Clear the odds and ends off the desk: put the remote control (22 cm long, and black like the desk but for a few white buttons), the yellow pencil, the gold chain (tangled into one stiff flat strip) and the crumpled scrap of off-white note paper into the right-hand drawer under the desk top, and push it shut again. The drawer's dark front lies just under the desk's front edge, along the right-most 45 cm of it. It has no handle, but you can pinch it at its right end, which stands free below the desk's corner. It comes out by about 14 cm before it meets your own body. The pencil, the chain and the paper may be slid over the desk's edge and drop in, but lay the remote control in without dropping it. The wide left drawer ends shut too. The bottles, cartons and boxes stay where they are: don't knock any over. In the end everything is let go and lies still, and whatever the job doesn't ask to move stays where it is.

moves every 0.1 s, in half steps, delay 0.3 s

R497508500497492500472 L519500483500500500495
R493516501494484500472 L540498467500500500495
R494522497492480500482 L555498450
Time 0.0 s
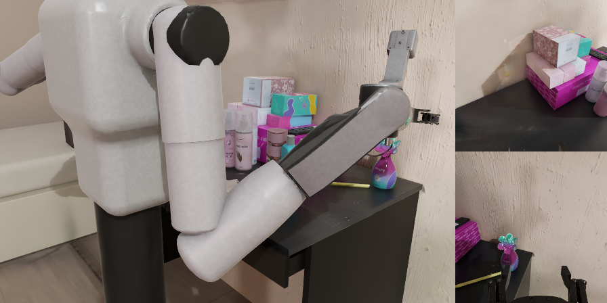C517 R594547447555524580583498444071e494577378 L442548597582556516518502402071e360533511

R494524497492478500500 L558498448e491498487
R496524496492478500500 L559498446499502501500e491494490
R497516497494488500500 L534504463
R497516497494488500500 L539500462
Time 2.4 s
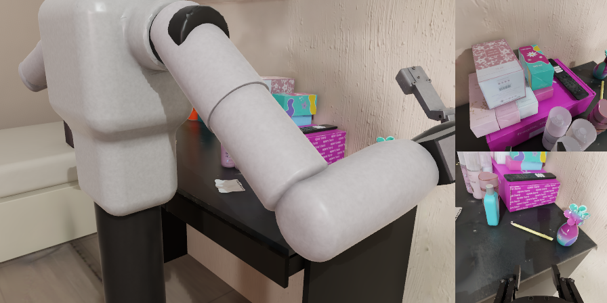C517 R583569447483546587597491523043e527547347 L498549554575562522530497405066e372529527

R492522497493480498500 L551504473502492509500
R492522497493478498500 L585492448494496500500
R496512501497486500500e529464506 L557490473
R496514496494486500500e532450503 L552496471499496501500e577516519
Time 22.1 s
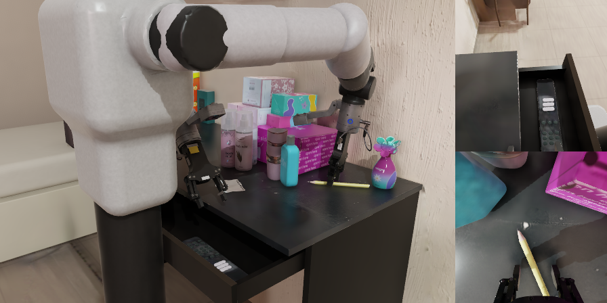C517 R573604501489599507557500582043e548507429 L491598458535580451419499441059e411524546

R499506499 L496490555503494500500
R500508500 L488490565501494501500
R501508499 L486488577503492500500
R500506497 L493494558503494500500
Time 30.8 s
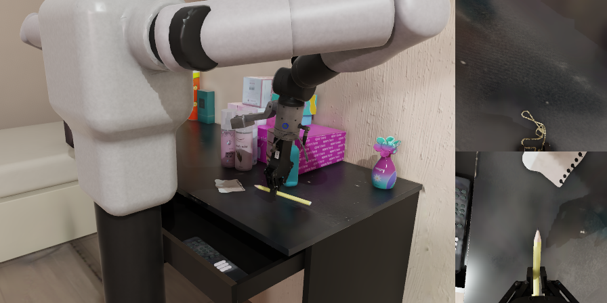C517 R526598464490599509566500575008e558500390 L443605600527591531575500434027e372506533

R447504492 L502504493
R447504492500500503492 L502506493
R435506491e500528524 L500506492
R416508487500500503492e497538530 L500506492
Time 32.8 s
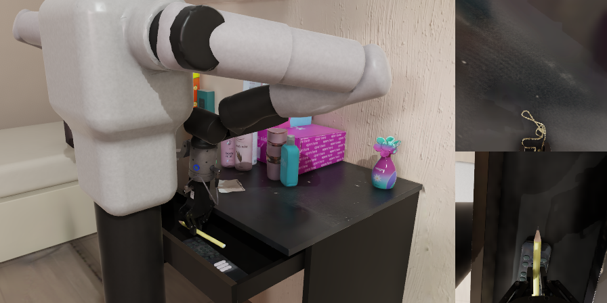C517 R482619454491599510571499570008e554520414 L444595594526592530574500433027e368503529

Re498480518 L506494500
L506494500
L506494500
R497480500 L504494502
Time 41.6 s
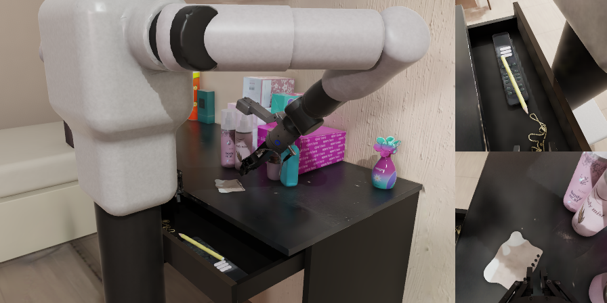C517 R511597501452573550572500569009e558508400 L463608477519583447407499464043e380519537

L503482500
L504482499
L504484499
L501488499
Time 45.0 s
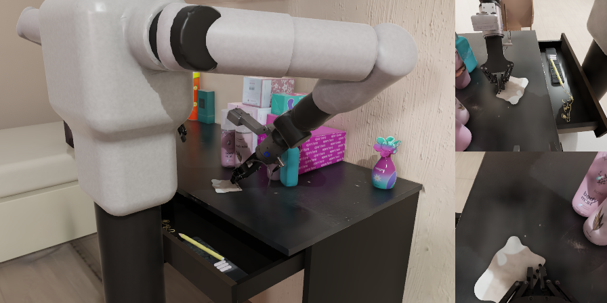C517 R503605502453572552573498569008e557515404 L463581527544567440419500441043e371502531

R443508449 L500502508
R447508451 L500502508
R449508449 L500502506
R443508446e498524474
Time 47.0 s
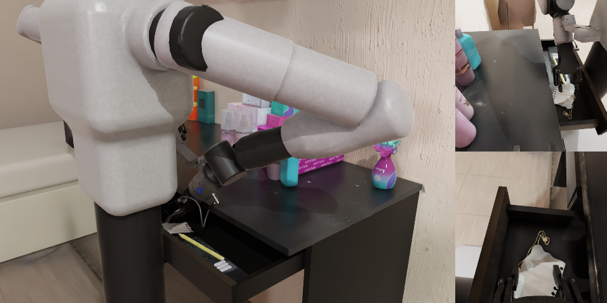C517 R466613472452572550572500569047e554531392 L463581529544567440420500440043e371501531

R504476504
R503482503e501498489
R503484503e501500489
R501486501
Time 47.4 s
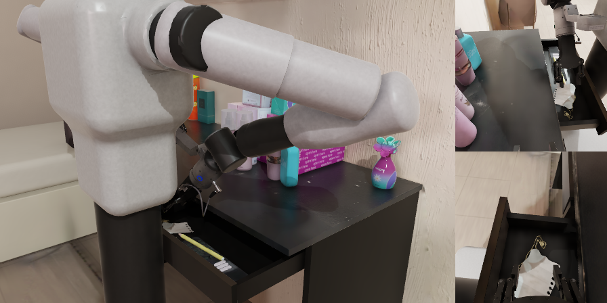C517 R467607472452572550572500569047e555528390 L463581529544567441420500440043e371501531

R501486501
R501486501
R501488501
R500494500
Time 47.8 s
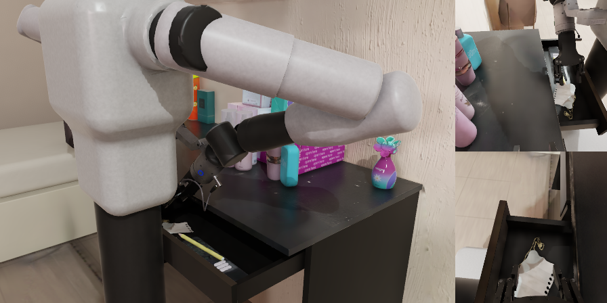C517 R468605473452572550572500569047e555528389 L463581529544567441420500440043e371501531

R500496500
hold
hold
hold
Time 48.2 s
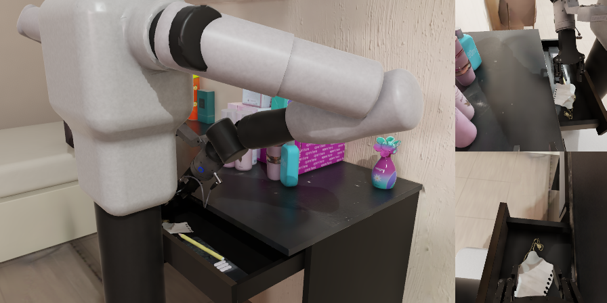C517 R468603473452572550572500569047e556526388 L463581529544567440420500440043e371501531

hold
R517498480501496501460
R532496461503492503460
R546498450501492504465
R551498446503490503485
R554498446503490503500
R534500466
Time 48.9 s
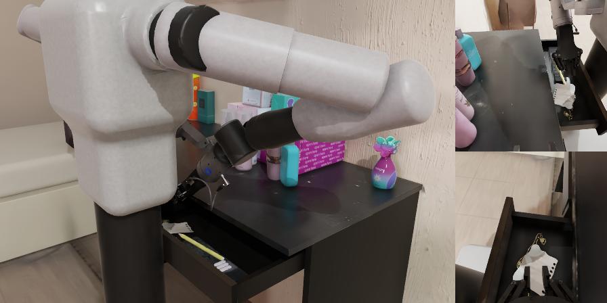C517 R472602466447570548568501573002e556522380 L463581529544567440420500440043e371501531

R536500468503498500500e482490441
R536496451503492503500e473488425
R545500443501494504500
R534500466
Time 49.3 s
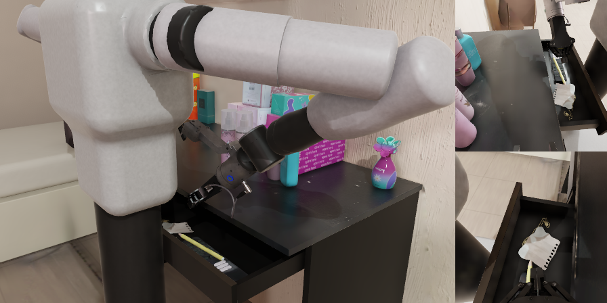C517 R479602457443568546563500578000e553516367 L463581529544567440420500440043e371501531

R529502460501500501500
R528500445
R536504435503502503500
R525502459
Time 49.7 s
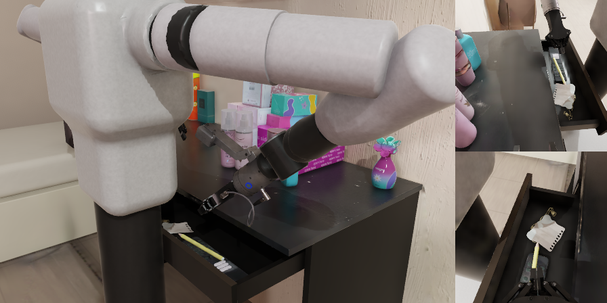C517 R486601448439565545559500581000e548513354 L463581529544567440420500440043e371501531

R519506456501504501500
R516504440503504503500
R521506427501508504500
R514506453500506503500
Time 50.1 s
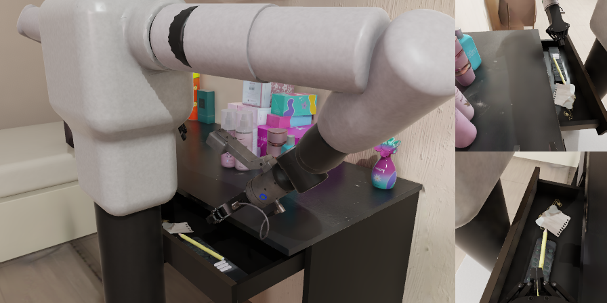C517 R491601437438563546559499580000e540510343 L463581529544567440420500440043e371501531

R509508454499510501500
R506506438501512501500
R507508424501514504500
R504506451500510503500e472474484
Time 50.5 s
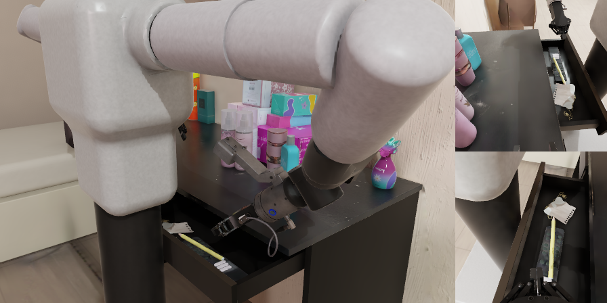C517 R494602426439562550563499578000e530507333 L463581529544567440420500440043e371501531

R504508451500510503500e481470491
R498508432501510504500
R504512421498514504500
R503508449497510503500
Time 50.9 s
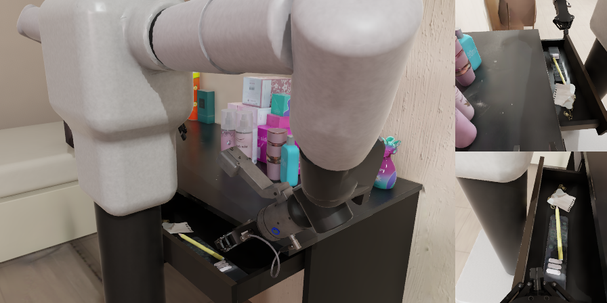C517 R495602415442559556569498573000e520503327 L463581529544567440420500440043e371501531

R503514449500510503500
R502518439503512503500e504482504
R502524431500512503500e512482508
R492544459498504504500
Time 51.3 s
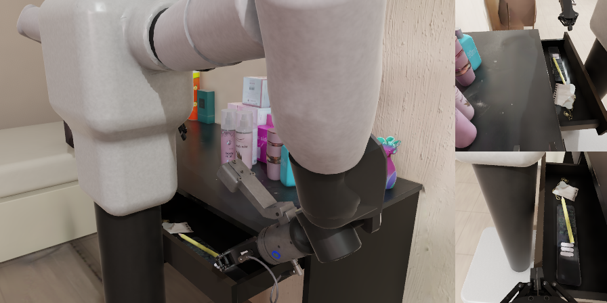C517 R496604404446558561574499567000e516499326 L463581529544567440420500440043e371501531

R488566487
R487552501
R494540505
R501540510
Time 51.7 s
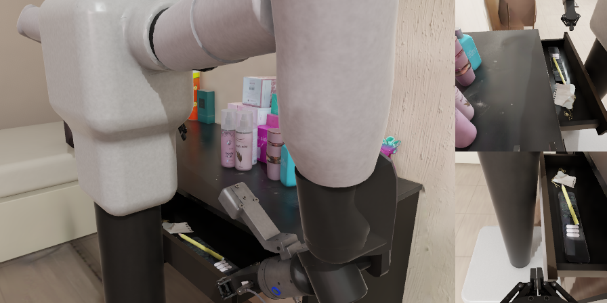C517 R497613396449557564578499562000e520500328 L463581529544567440420500440043e371501531

R509526516
R517510519
R535502527
R550500541
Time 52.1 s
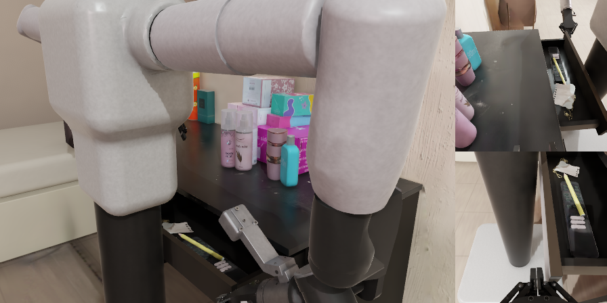C517 R497620398448557564578500563000e529506333 L463581529544567440420500440043e371501531

R564500553
R567500553
R552500542
R552500542
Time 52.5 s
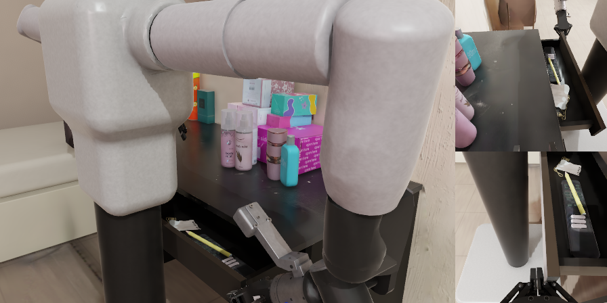C517 R504620404447557563577502563000e532508335 L463581529544567440420500440043e371501531

R554500545
R553500544
R548500541e508516509
R541500533e505518509
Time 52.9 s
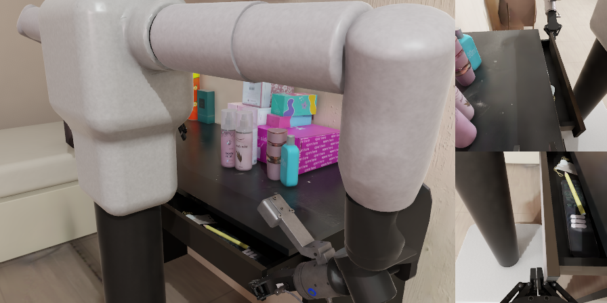C517 R514620411447557563577502563000e536511338 L463581529544567440420500440043e371501531

R528500526
R516502515
R512502513
R516500515
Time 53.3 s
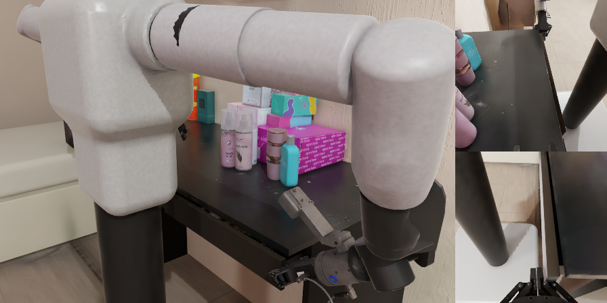C517 R523620418448557564578500563000e538514341 L463581529544567440420500440043e371501531

R514498512
R509498510
R502492496
R492486483
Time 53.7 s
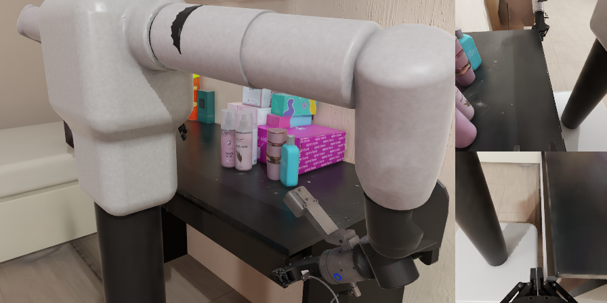C517 R524621419447557563577501564000e539514342 L463581529544567440420500440043e371501531

R494464470501502499540
R500448465500502500540
R510432464500502500536
R516424464501500499516
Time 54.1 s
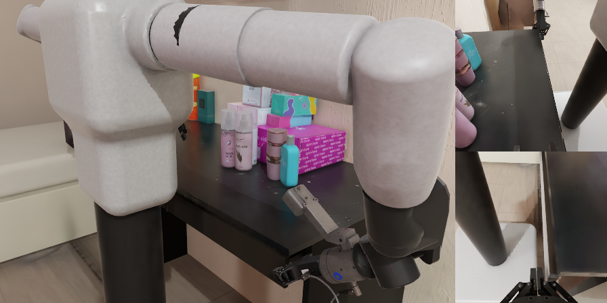C517 R523617416448557563577500563009e535511339 L463581529544567440420500440043e371501531

R516436470500502497505
R512450478
R506474489
R504492499
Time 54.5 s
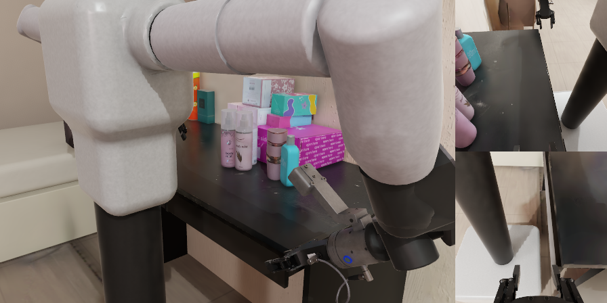C517 R525604409448557564578500563044e528504332 L463581529544567440420500440043e371501531

R500500500
hold
hold
hold
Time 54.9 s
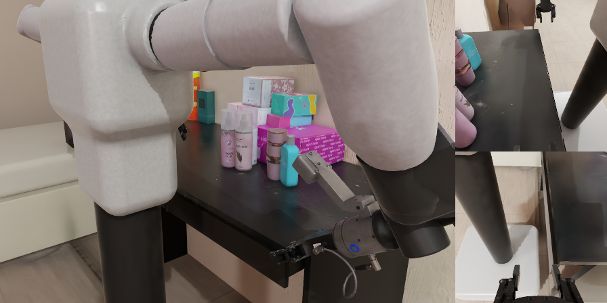C517 R526600407449557564578500562044e524501330 L463581529544567440420500440043e371501531

hold
hold
hold
hold
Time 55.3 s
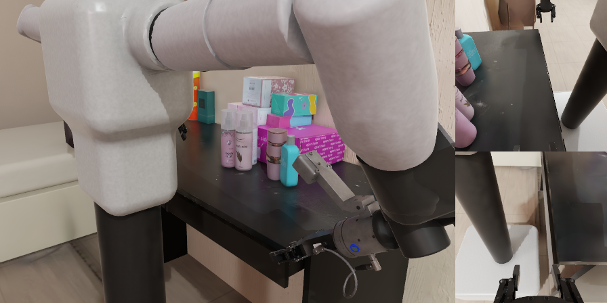C517 R526600407449558564578500562044e524501330 L463581529544567440420500440043e371501531

hold
hold
hold
hold
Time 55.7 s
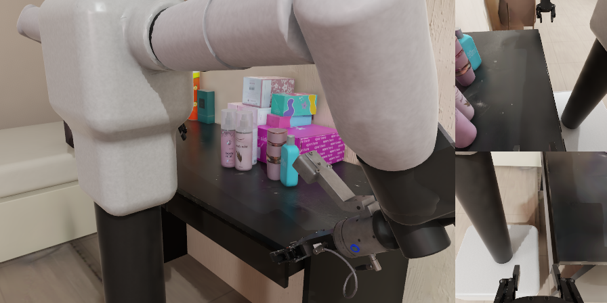C517 R526600407449557564578500562044e524501330 L463581529544567440420500440043e371501531

hold
hold
hold
hold
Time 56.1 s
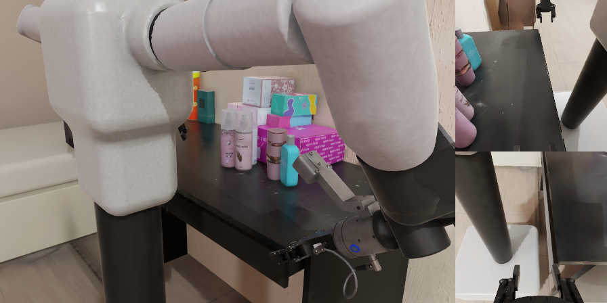C517 R526600407449557564578500562044e524501330 L463581529544567440420500440043e371501531

done
